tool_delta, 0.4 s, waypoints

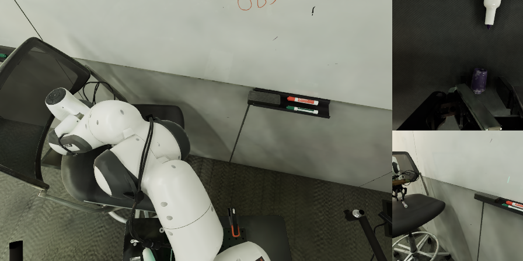R -431 1023 467, 3 100 0, -21 0 -98, 40. Camera 1009, 0 89 45, 100 0 0

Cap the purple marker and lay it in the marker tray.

R498494502503499496499
